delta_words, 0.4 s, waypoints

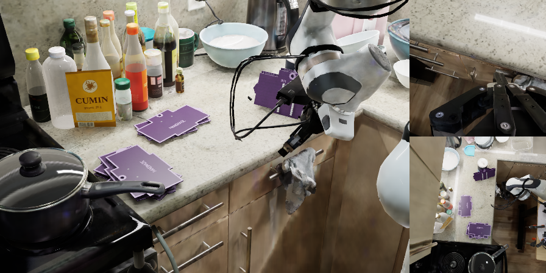R 192 744 1109, -46 84 28, 54 2 84, 1. Camera 764, 0 54 84, 100 0 0

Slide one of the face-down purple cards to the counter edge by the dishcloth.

R left 57 up 46 near 26 tipaway 1 ccw 20 tipright 7 open 35
